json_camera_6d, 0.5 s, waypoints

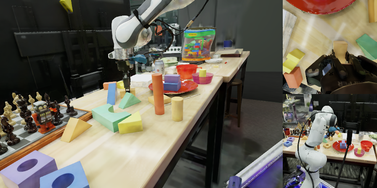R -67 -11 817, 8 94 33, 5 32 -95, 36. Camera 275, -8 -94 -32
{"arm": {"position": [-0.067, -0.011, 0.817], "rotation": [0.996, -0.089, 0.018, 0.046, 0.323, -0.945], "gripper": 0.036}}

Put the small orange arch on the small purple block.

{"arm": {"position": [-0.023, -0.098, 0.801], "rotation": [0.992, -0.041, -0.119, -0.098, 0.333, -0.938], "gripper": 0.000}}
